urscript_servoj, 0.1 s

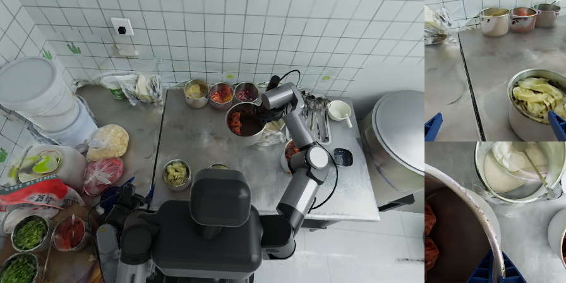R joints -88 -53 50 -61 -76 94 -58, 539 -237 304, 22 2 -98, -7 -100 -4, 5. L joints 53 14 26 -133 -69 -42 -8, 239 319 203, 92 -26 -30, -28 -96 -2, 101. Camera -102 -18 1311, 46 2 -89, 5 -100 0
servoj([-1.5385, -0.9174, 0.8811, -1.0567, -1.3244, 1.6419, -1.0138]) # right
rq_move(242) # right
servoj([0.9324, 0.2357, 0.4624, -2.3246, -1.2045, -0.7387, -0.1342]) # left
rq_move(0) # left

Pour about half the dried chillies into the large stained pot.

servoj([-1.4135, -0.9075, 0.8765, -1.1956, -1.3133, 1.5464, -0.7962]) # right
rq_move(255) # right
